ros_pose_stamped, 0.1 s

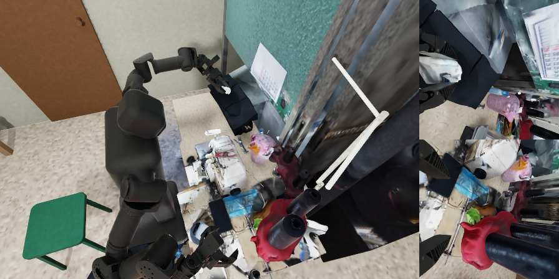R 261 -440 193, 74 31 -59, 39 -92 1, 94. L 543 370 185, 50 -69 -52, -82 -58 -2, 42. Camera 143 -580 1079, 17 56 -81, 96 -29 0
right_pose: {position: {x: 0.2611, y: -0.4399, z: 0.1925}, orientation: {x: -0.874, y: -0.179, z: -0.443, w: 0.085}}
right_gripper: {position: 0.0944}
left_pose: {position: {x: 0.5428, y: 0.3698, z: 0.1854}, orientation: {x: 0.771, y: -0.404, z: 0.440, w: 0.218}}
left_gripper: {position: 0.0418}

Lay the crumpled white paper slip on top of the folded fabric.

left_pose: {position: {x: 0.5758, y: 0.3919, z: 0.1804}, orientation: {x: 0.774, y: -0.384, z: 0.456, w: 0.212}}
left_gripper: {position: 0.0282}
